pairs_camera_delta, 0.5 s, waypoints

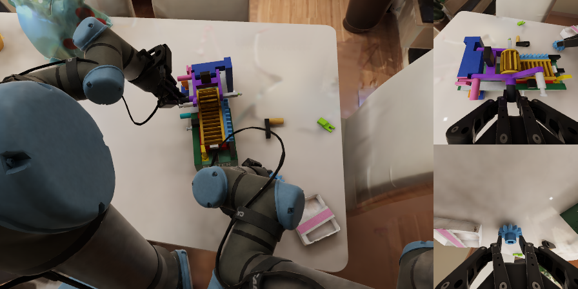R 159 99 747, 54 7 84, -56 -71 43, 44. L -107 -134 811, 57 35 75, 10 87 -48, 22. Camera 758, -8 -46 -88

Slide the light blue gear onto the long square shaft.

R: position x=+0 y=+0 z=+0 rotation rx=+0.0 ry=-0.1 rz=+0.0 grip=-44 | L: position x=+0 y=+0 z=+0 rotation rx=+0.1 ry=-0.1 rz=+0.0 grip=-22
